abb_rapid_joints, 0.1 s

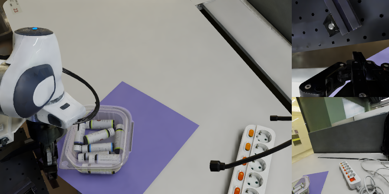R joints 59 8 -20 -169 -9 158 59, 187 120 50, -18 -30 -94, 19 92 -33, 0. Camera 185 -363 864, 28 56 -78, 90 -45 0
MoveAbsJ [59.2,8.1,-19.7,-169.3,-8.7,158.5,59.3], vmax, fine, tool0;
g_MoveTo 0.0;

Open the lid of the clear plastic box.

MoveAbsJ [58.7,8.0,-20.0,-169.2,-8.9,158.3,58.9], vmax, fine, tool0;
